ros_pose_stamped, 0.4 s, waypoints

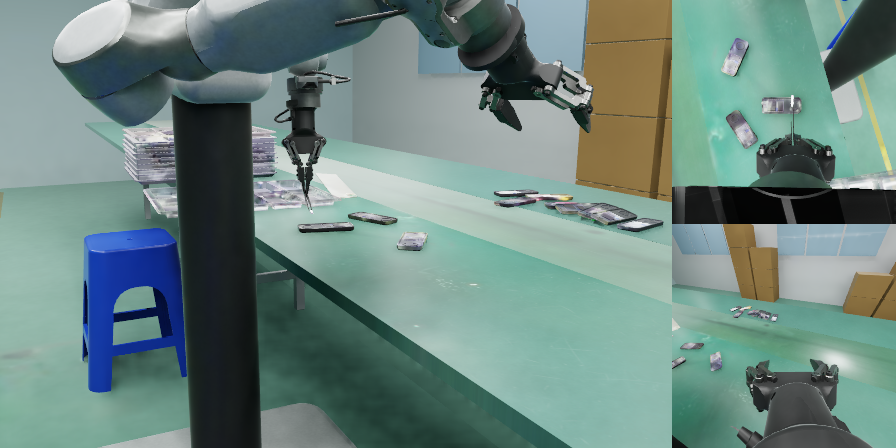R 297 -463 240, 77 29 -57, 37 -93 2, 89. L 228 178 69, -3 -13 -99, -97 25 0, 6. Camera -288 -1091 300, 41 89 -22, 91 -42 0
right_pose: {position: {x: 0.2973, y: -0.4628, z: 0.2399}, orientation: {x: -0.870, y: -0.172, z: -0.455, w: 0.076}}
right_gripper: {position: 0.0894}
left_pose: {position: {x: 0.2283, y: 0.1781, z: 0.0691}, orientation: {x: 0.612, y: -0.788, z: 0.041, w: 0.051}}
left_gripper: {position: 0.0060}

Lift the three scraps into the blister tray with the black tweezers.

left_pose: {position: {x: 0.2323, y: 0.1961, z: 0.0691}, orientation: {x: 0.656, y: -0.751, z: 0.043, w: 0.055}}
left_gripper: {position: 0.0000}
